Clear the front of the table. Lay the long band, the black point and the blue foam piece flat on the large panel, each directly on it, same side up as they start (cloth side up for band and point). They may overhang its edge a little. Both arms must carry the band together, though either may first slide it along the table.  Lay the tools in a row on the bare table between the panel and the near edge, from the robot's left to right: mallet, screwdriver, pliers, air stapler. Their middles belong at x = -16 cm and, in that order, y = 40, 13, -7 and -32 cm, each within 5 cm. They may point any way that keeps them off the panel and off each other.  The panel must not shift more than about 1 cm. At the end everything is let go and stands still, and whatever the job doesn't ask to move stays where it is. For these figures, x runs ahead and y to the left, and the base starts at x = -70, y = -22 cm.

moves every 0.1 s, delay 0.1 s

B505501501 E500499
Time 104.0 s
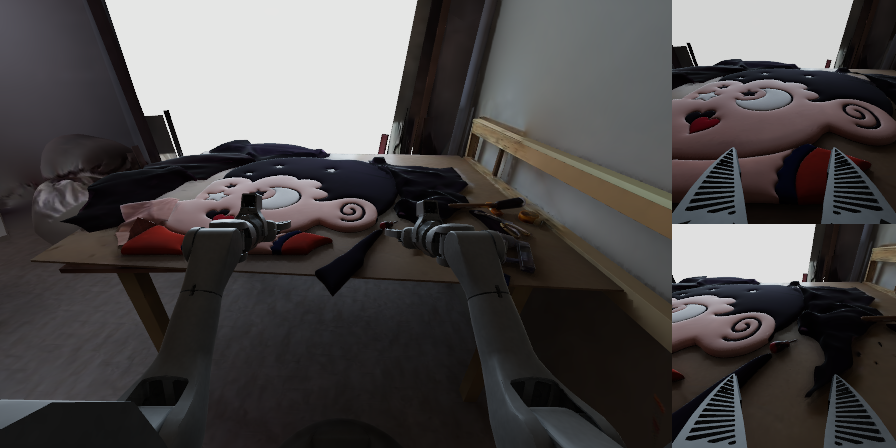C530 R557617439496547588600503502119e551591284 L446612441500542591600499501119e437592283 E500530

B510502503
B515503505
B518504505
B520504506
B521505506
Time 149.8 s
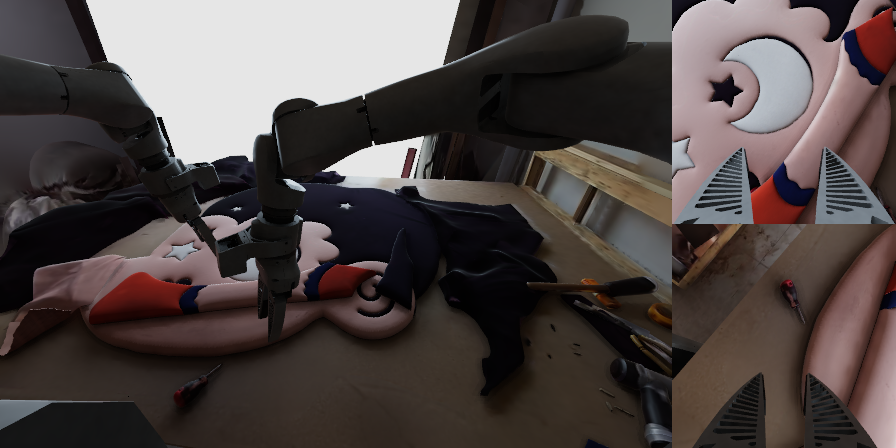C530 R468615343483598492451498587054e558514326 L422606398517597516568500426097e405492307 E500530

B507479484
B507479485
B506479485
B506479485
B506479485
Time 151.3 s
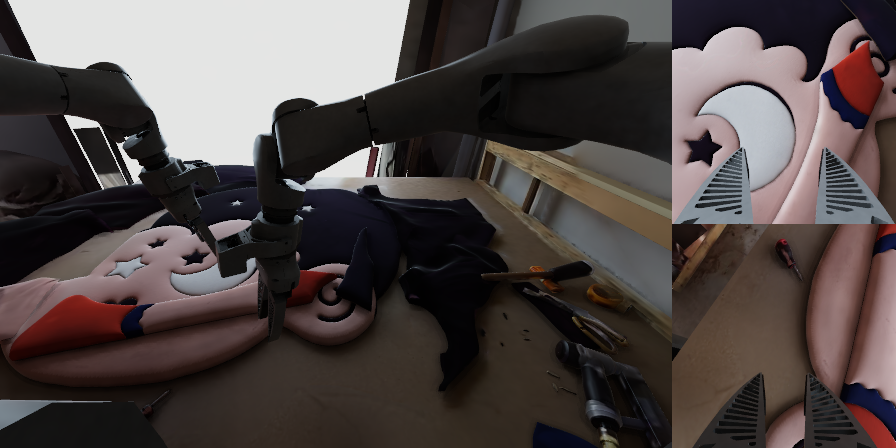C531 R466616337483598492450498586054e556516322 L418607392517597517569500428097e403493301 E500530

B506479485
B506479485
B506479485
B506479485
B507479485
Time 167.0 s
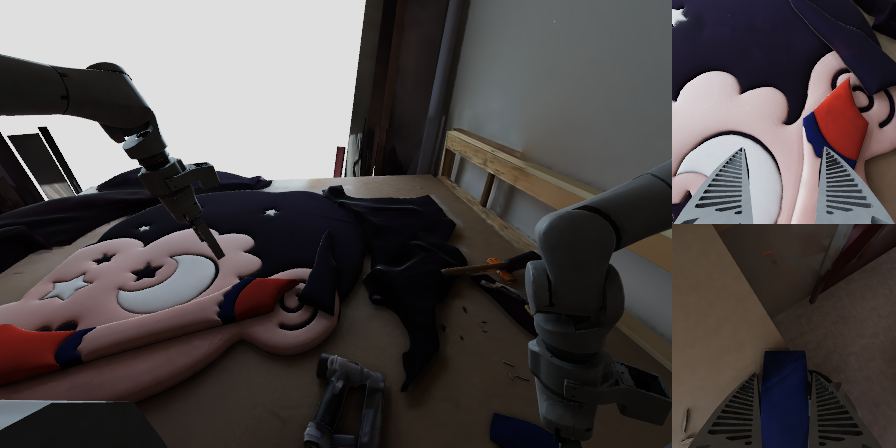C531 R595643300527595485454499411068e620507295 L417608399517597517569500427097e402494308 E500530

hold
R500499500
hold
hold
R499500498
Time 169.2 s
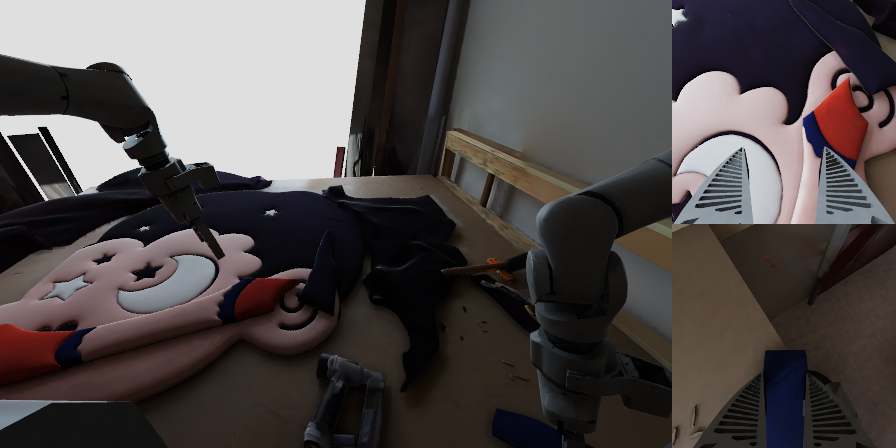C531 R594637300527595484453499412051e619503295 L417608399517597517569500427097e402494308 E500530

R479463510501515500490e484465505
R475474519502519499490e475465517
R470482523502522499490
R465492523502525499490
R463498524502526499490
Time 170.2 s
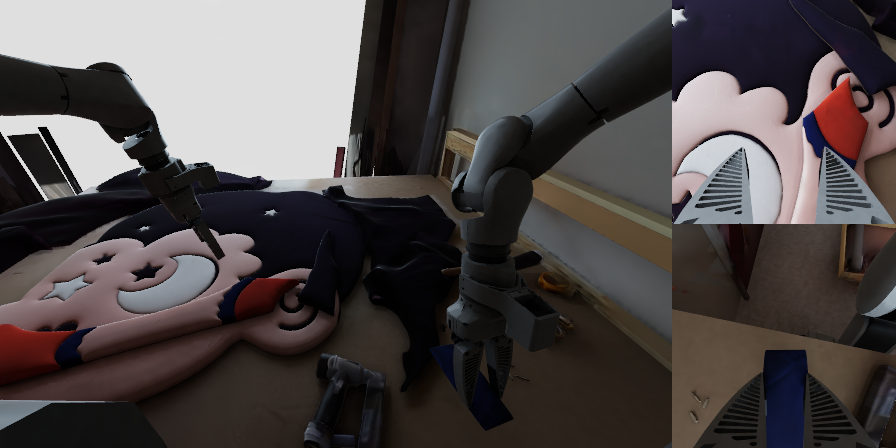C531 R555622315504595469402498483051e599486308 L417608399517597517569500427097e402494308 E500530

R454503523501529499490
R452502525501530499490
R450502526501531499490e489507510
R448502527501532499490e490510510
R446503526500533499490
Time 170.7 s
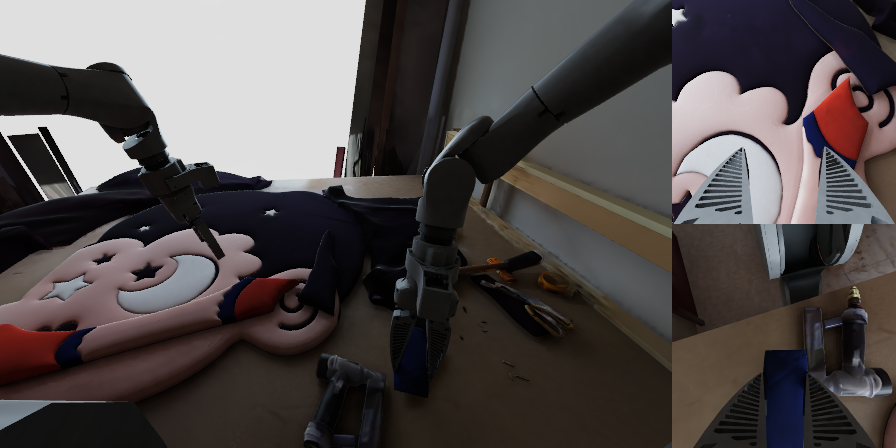C531 R531622325488595471405498532051e592487313 L417608399517597517569500427097e402494308 E500530

R445503527500532498490
R444504528500532498490
R444504529501531499490e476512514
R444504529501530499490e474516515
R444505529500530499490
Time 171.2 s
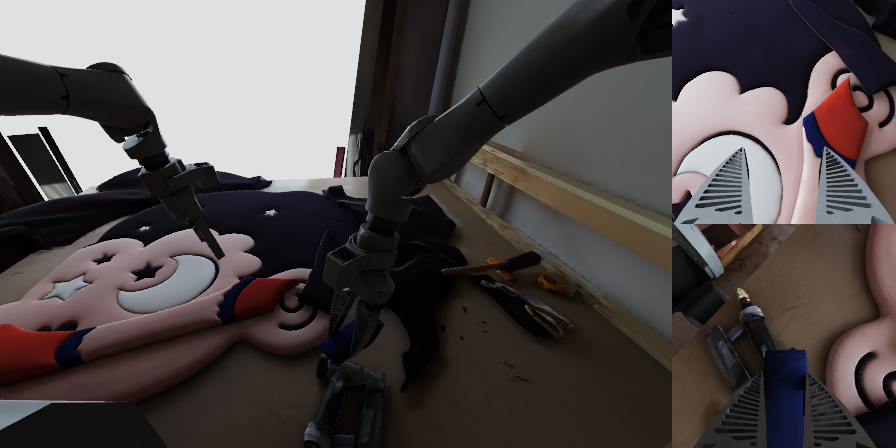C531 R499622339474595481439499579051e581491320 L417608399517597517569500427097e402494308 E500530

R445505529500528498490
R446511528500526498490
R447516528501525498490e458534513
R458525522501519498490e464540511
R470532514499515498490
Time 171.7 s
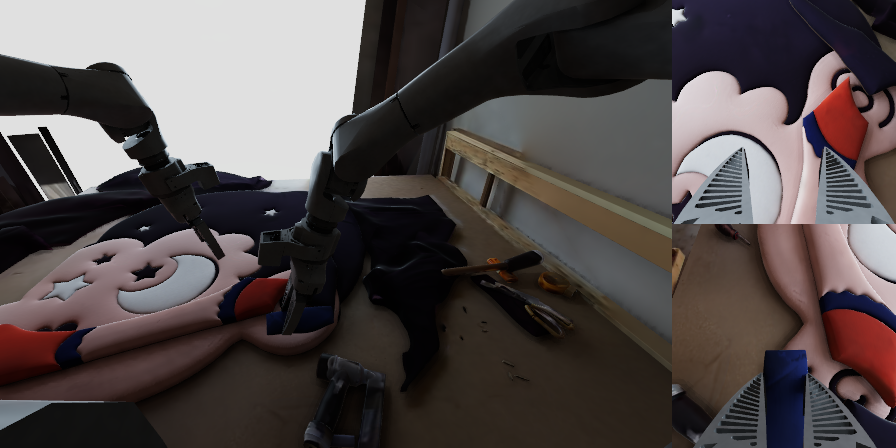C531 R468626355468595496485499599051e562503326 L417608399517597517569500427097e402494308 E500530

R484527507499508499490
R493519502500503499490
R499512502
R502509501
R503505502501501500522
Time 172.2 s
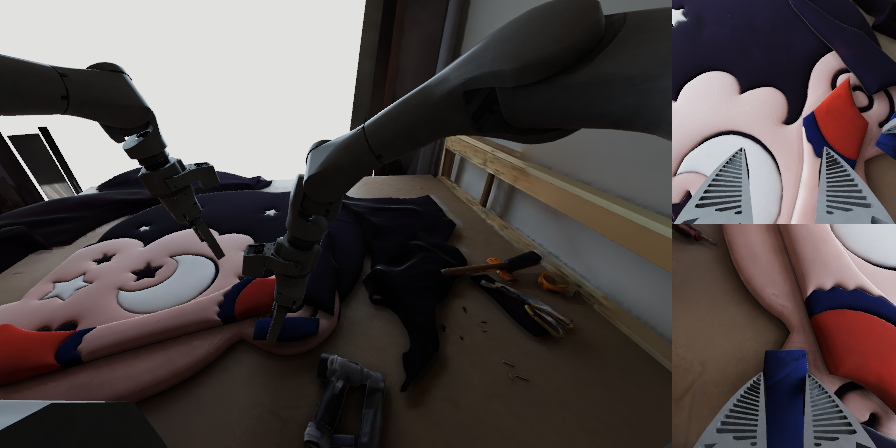C531 R463633356469595498492500600051e554512328 L417608399517597517569500427097e402494308 E500530

R503503502501500500522
R503501501500500500521
R502501501500500500505
R502501501
R502501501
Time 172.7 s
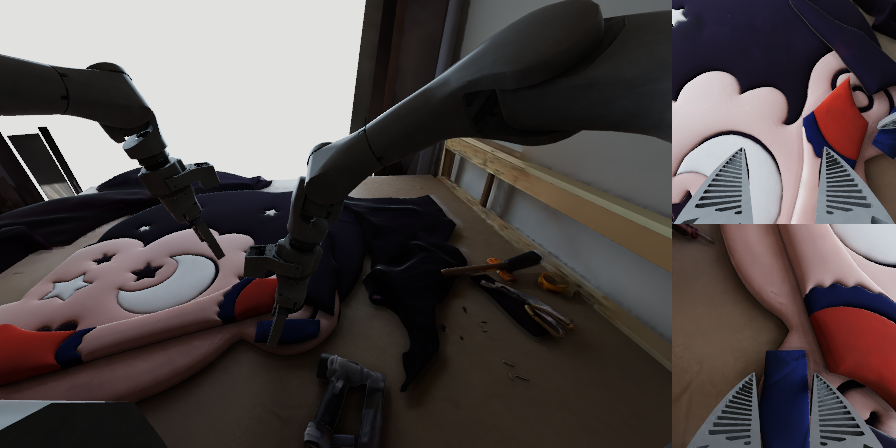C531 R463634356469595498493500600071e555513328 L417608399517597517569500427097e402494308 E500530

hold
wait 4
R500495500
R500490500
R503476502
R507464503
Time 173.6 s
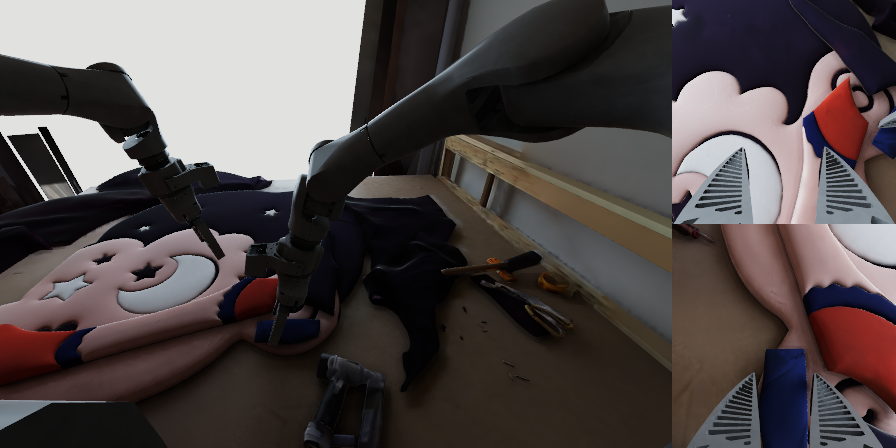C531 R464631356469595498492499600071e558510328 L417608399517597517569500427097e402494308 E500530

R524469510500503500500
R538480516500505501500
R553490521500507501500e549496496
R558494524501507502500e555501494
R564498522500509502500
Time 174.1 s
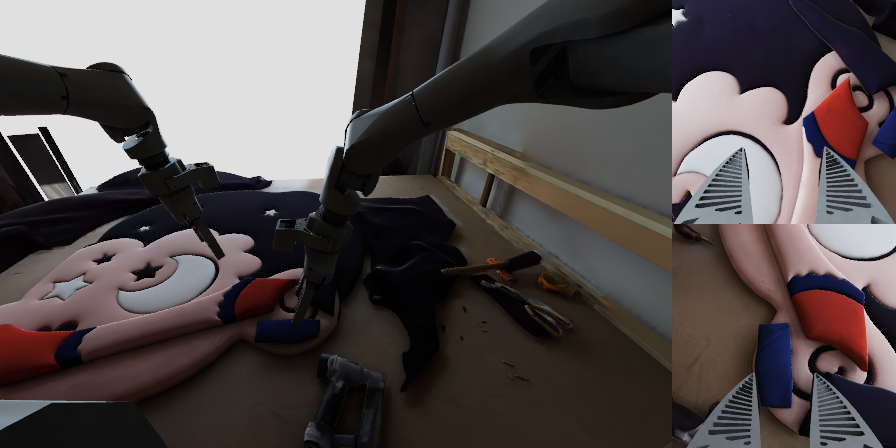C531 R483622364467595501500498600071e573504325 L417608399517597517569500427097e402494308 E500530

R565498522500509502500
R563495523501508502500
R562495522501508502500e549507480
R563495520501508502500e547511477
R566499518500509502500
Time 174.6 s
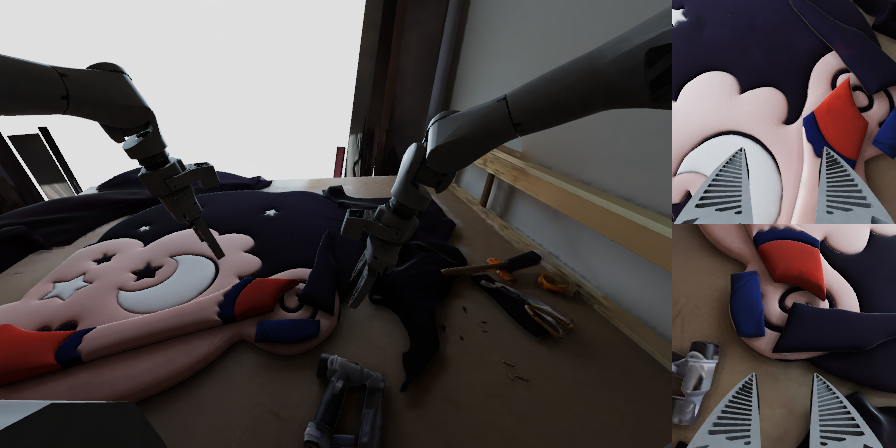C531 R516622375466594507513497599071e597505316 L417608399517597517569500427097e402494308 E500530

R567500516500509502500
R563495519501509502500
R564494520501510502500
R565495519501510502500e529515472
R566496517502510502500e527518472
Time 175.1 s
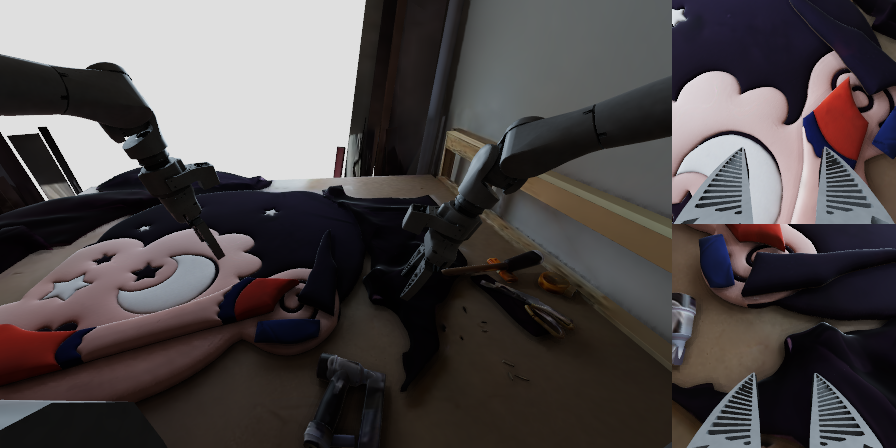C531 R549622382465593513527497596071e614509304 L417608399517597517569500427097e402494308 E500530

R569499513501511502500
R569499511501511501500
R567496513501511501500
R568496511501510501500
R569497510502510501500e512517481
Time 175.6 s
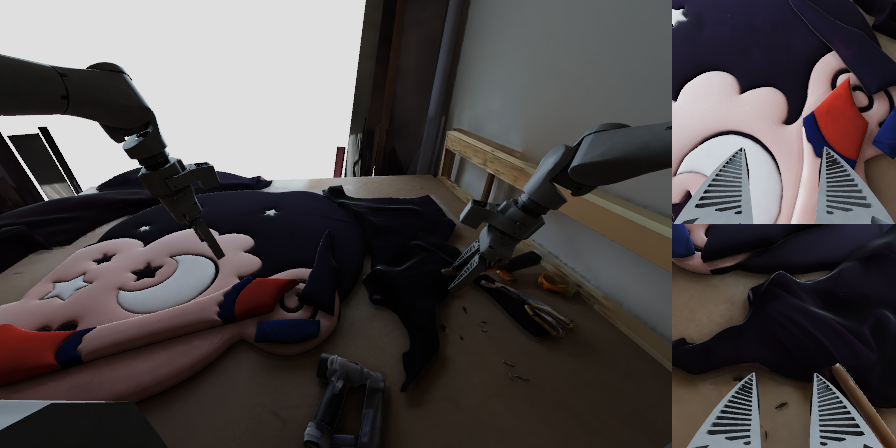C531 R579622386466592519542497591071e623515293 L417608399517597517569500427097e402494308 E500530

R569497508502511501500e510518482
R569501503500512501500
R566501502500511501500
R563499503501510500500
R548500501501508500500
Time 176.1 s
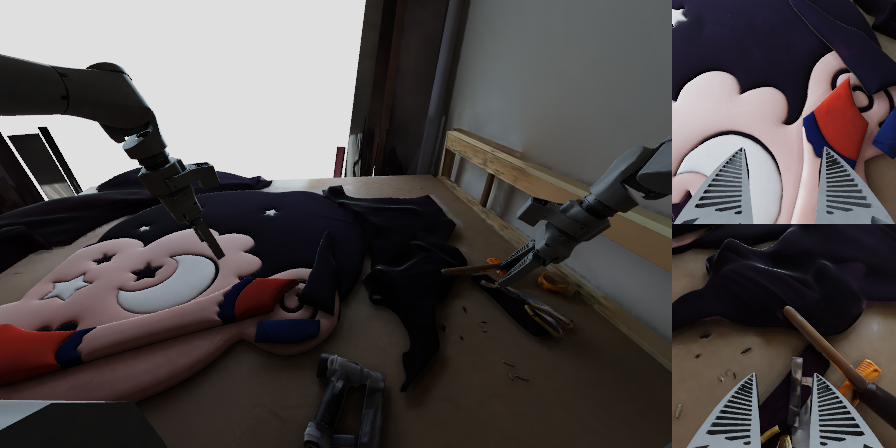C531 R616622389470592527559496581071e626522287 L417608399517597517569500427097e402494308 E500530

R533501501501506500500
R516507501500503500500
R506513500
R499509501
R500502502
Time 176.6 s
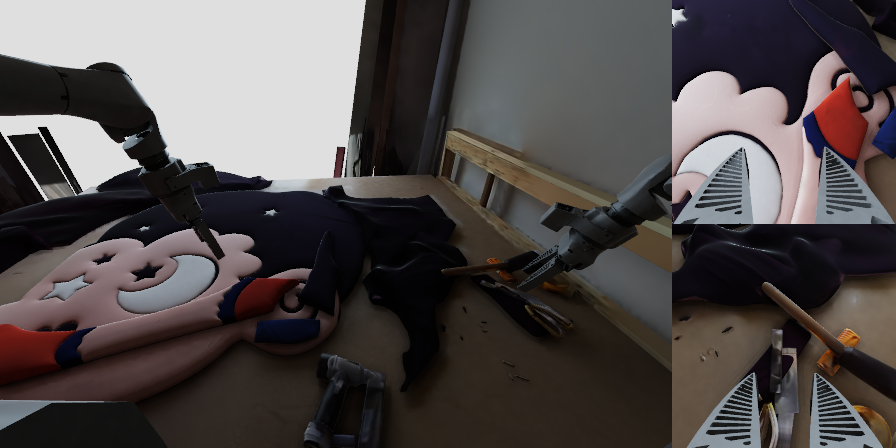C531 R625626388472592528562496578071e626524286 L417608399517597517569500427097e402494308 E500530

R499498504
R499498504
R499498503
R500497503
R500498502
R500498502
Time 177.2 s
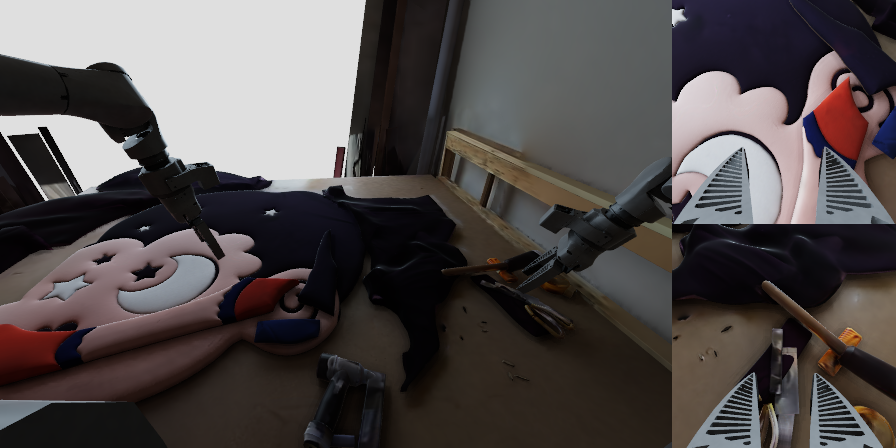C531 R625626389472592528562495578071e626525287 L417608399517597517569500427097e402494308 E500530

hold
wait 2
R499508501
R499517501
R500528498
R501532497
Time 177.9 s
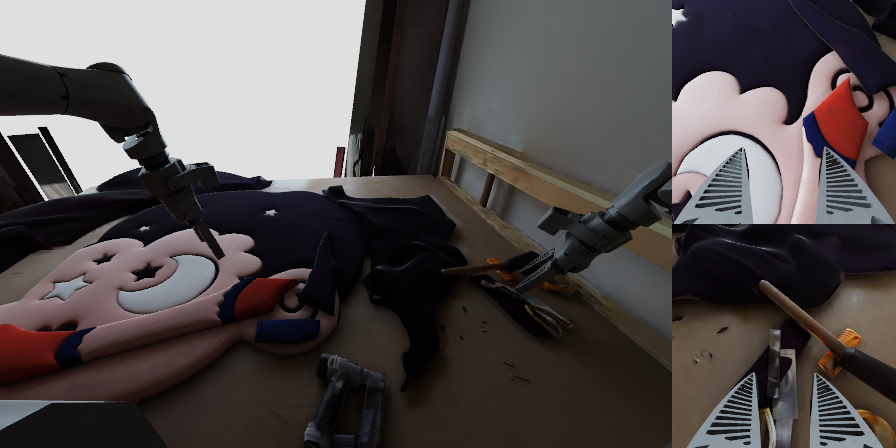C531 R624629390471591529563495578071e626526288 L417608399517597517569500427097e402494308 E500530

R501528496
R500521497
R500513498
R500509498
R500505499500500500460
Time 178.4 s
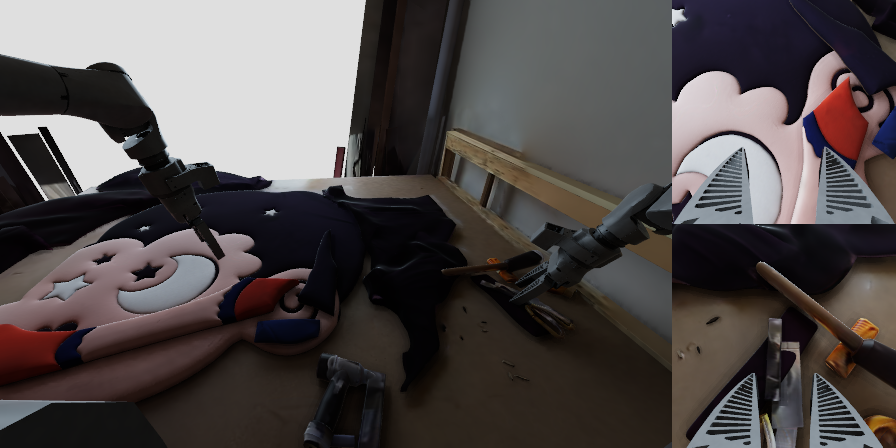C531 R625639389472592529563495578071e625530289 L417608399517597517569500427097e402494308 E500530

R500503499500499500460
R500501499500500500460
R500501498500500500460
R500502498499500500460
R501502498499500500460
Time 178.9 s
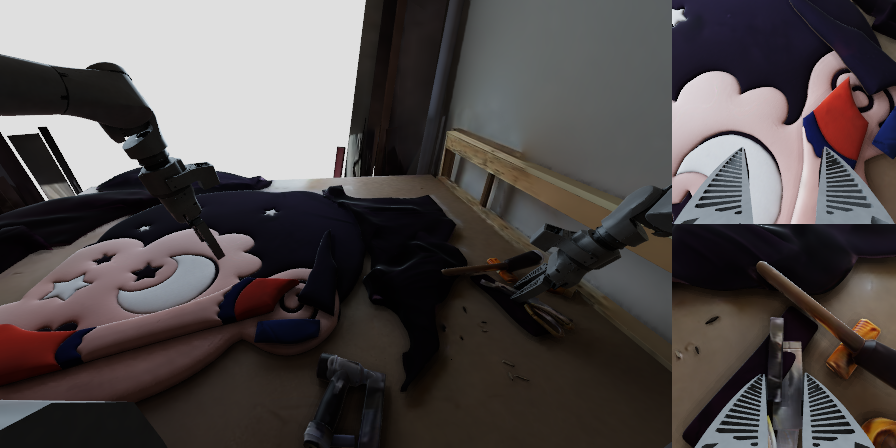C531 R624639390471591529562495578047e624531289 L417608399517597517569500427097e402494308 E500530

R500501498
R500501498
hold
hold
R500495499
R500489499
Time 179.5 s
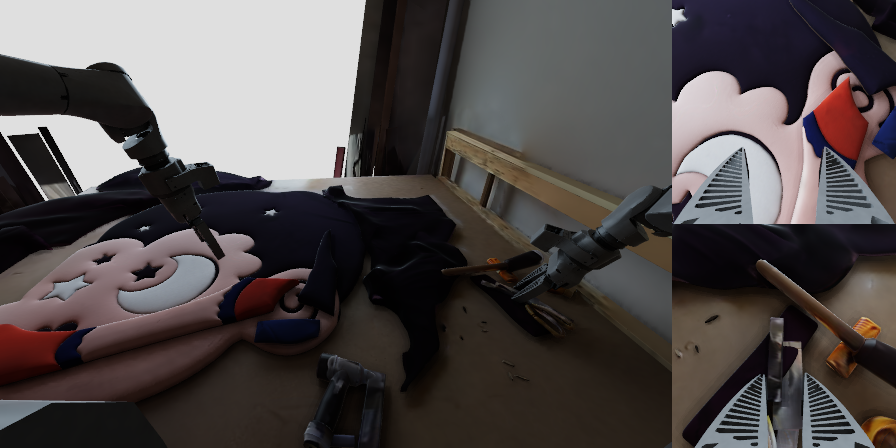C531 R624639389471591528562496578047e625530289 L417608399517597517569500427097e402494308 E500530

R496473500
R491461499500499500490
R472455499501497500490
R458457496501495500490
R443469494502494500490
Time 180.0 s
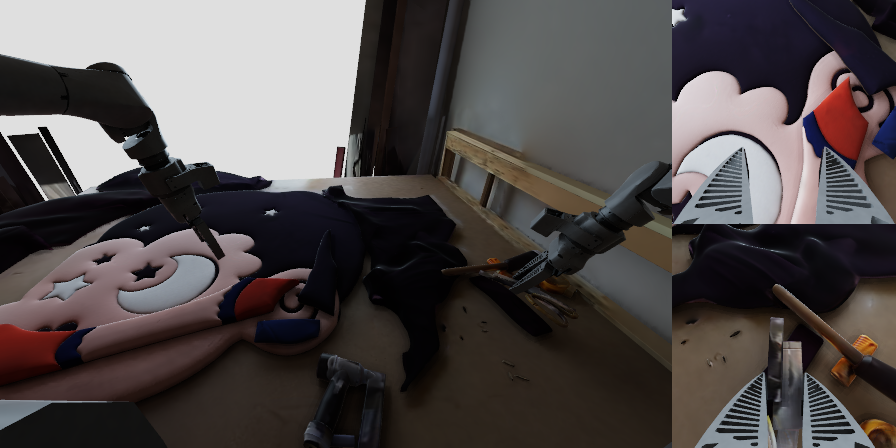C531 R616626387470592526560497580047e627524285 L417608399517597517569500427097e402494308 E500530

R437483491502493499490
R433493486501492499490
R433496485501493500490
R433498482500493500490
R433498481500492500490
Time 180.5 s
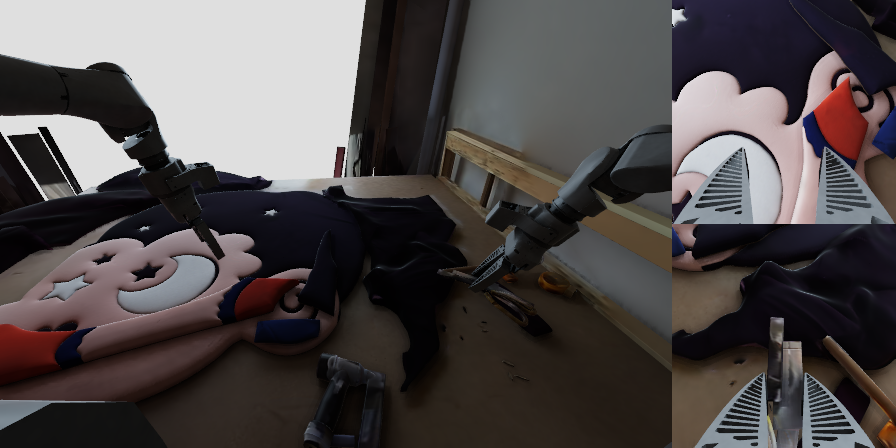C531 R580620379466591523549496587047e627518283 L417608399517597517569500427097e402494308 E500530

R433497481501492499490e496498511
R434499479501493499490e494499515
R435505472499493499490
R436504473499492499490
R436502473500492499490
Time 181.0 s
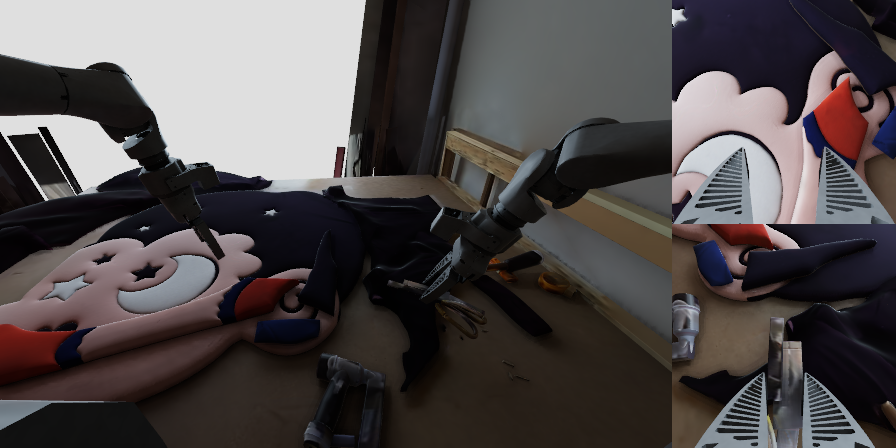C531 R546619369463591519537495593047e624516291 L417608399517597517569500427097e402494308 E500530

R436503472500492499490
R436503470500492499490e478502532
R437504470500492499490e474505534
R439508465498493499490
R439506466499493499490
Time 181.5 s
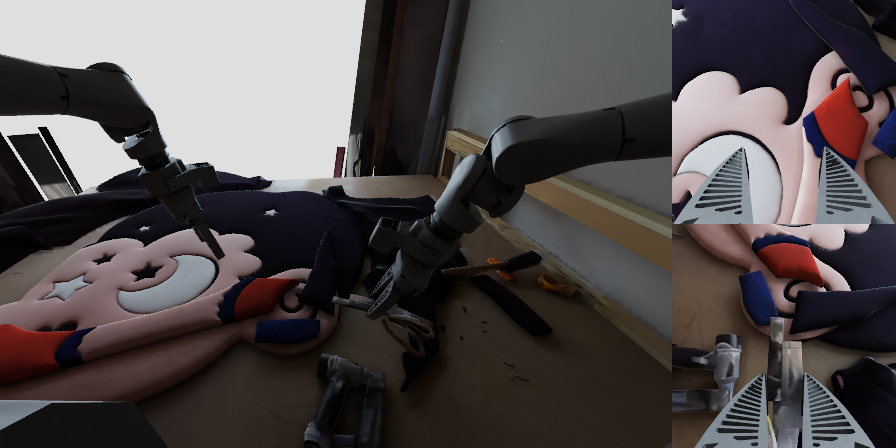C531 R513619355461591515527496596047e612515306 L417608399517597517569500427097e402494308 E500530

R438503467500492498490
R438503466500492498490
R438503467500492499490e452512531
R437503467501492500490e449516527
R440507463500493499490
